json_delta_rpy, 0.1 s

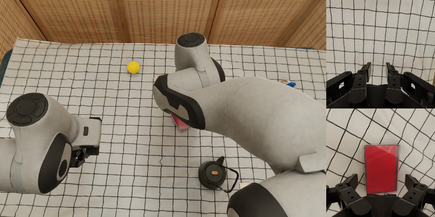R 555 -93 64, -17 -9 -98, -86 -46 20, 85. L 374 235 163, 0 0 -100, -100 -4 0, 28. Camera 231 -1 870, 37 1 -93, 3 -100 0

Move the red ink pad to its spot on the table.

{"right": {"position": {"x": -0.8, "y": 0.4, "z": -5.0}, "rotation": {"roll": -0.2, "pitch": 0.2, "yaw": 0.3}}}
